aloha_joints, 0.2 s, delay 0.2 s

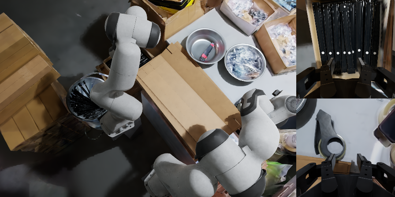R joints 0 10 -3 -128 5 149 -60, 590 -251 154, 20 2 -98, 13 -99 0, 44. L joints 24 36 21 -137 -55 165 53, 255 589 -86, -1 0 -100, -4 -100 0, 46. Camera -32 -59 1249, 16 21 -96, 79 -62 0
[0.426, 0.633, 0.370, -2.389, -0.953, 2.882, 0.926, 0.54, 0.002, 0.172, -0.060, -2.235, 0.092, 2.609, -1.044, 0.52]

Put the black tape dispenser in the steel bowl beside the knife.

[0.426, 0.633, 0.370, -2.389, -0.953, 2.882, 0.926, 0.54, -0.020, 0.316, -0.029, -2.201, 0.123, 2.718, -1.105, 0.46]
